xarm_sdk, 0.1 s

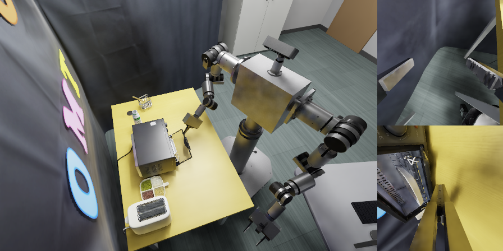R 359 -327 91, 75 3 -66, -64 27 -72, 0. L 501 445 72, 74 3 -67, 2 -100 -3, 78. Base. Camera 877 364 1283, -39 -48 -79, -78 63 0
right.set_servo_cartesian([359.0, -326.6, 90.6, -132.3, 12.8, -98.8])
right.set_gripper_position(0)
left.set_servo_cartesian([500.9, 445.2, 71.6, -177.2, -48.1, -1.1])
left.set_gripper_position(848)
base.move(0.0, 0.0, 0.0)

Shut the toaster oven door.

right.set_servo_cartesian([377.6, -336.4, 123.7, -130.4, 11.8, -98.1])
right.set_gripper_position(3)
left.set_servo_cartesian([501.0, 445.2, 71.6, -177.4, -48.2, -1.0])
